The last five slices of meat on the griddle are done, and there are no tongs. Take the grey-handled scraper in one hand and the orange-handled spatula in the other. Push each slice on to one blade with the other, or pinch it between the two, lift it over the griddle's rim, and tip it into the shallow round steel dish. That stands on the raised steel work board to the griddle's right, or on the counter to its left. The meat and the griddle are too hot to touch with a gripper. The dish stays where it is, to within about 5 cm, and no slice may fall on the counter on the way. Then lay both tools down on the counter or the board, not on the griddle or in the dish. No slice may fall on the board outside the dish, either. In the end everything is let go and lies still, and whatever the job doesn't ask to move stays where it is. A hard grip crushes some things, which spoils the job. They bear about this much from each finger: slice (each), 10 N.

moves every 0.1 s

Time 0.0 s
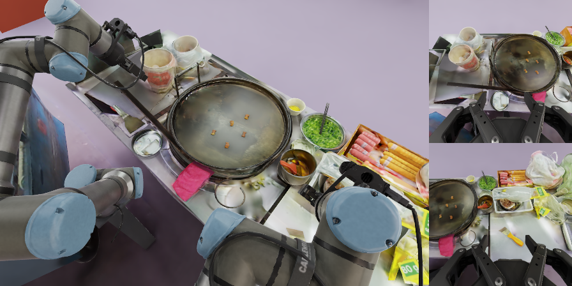C555 R570641299533588534573499432088 L432641422531588535575499434088

R502508497501496500500 L495506503500504500500
R504515494502492499500 L490511507500508501500
R509534486504483498500 L479525515499519501500
R511546482505477497500 L471535521499526502500
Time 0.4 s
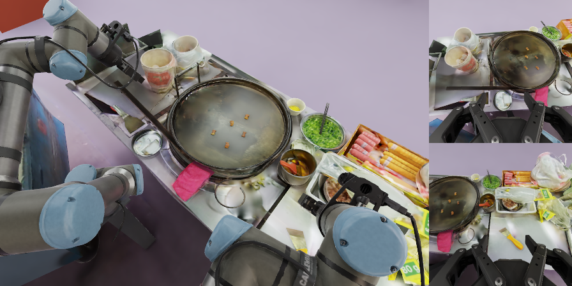C555 R572649296529586541581500442088 L428646425535589530564500423088

R515564475507470497500 L460549528498535502500
R516570474507467497500 L455554531499539503500
R517578472508466497491 L453559533498541503500
R516578474508467498491 L453560533499541503500
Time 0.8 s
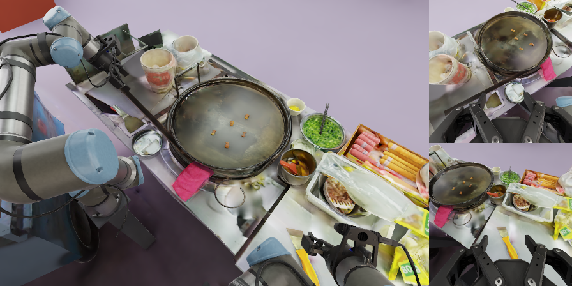C555 R577674287512581557598500479083 L412666436541591509522500402088

R514578476507470499486 L455562531499539504488
R513576478506473500494 L455563531501538503488
R510572482505478500492 L457565530501536503479
R509569485505482500500 L457565530501536503490
